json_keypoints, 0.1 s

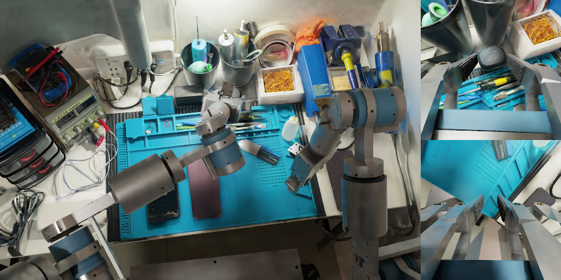R 361 -202 59, 0 0 -100, 57 -82 0, 28. L 627 -76 44, 61 -21 -77, -35 -94 -1, 60. Camera 59 39 1000, 42 -5 -90, -11 -99 0
{"right": {"points": [361.6, -201.8, 179.3, 347.7, -181.9, 59.3, 375.2, -221.5, 59.2]}, "left": {"points": [554.0, -50.8, 136.0, 613.0, -113.9, 43.6, 640.8, -39.1, 44.8]}}

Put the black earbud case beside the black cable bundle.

{"right": {"points": [361.7, -201.9, 179.3, 347.8, -182.0, 59.3, 375.1, -221.4, 59.2]}, "left": {"points": [544.2, -51.8, 145.1, 605.6, -108.3, 52.8, 628.3, -46.9, 53.5]}}
